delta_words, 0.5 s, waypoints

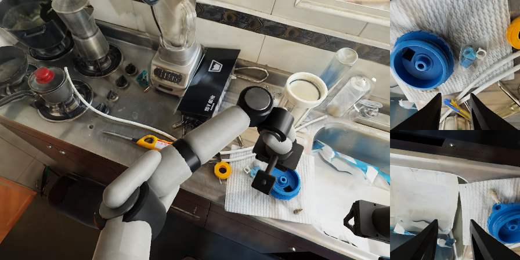R 365 574 64, -5 100 8, -97 -6 23, 35. L 198 585 223, 8 100 5, -87 5 49, 31. Camera 706, -1 88 48, 100 1 0

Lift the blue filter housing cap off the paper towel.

R left 7 up 4 away 3 tipnear 4 ccw 1 tipright 2 close 1 L right 22 down 2 near 8 tipnear 3 cw 3 tipleft 4 close 1
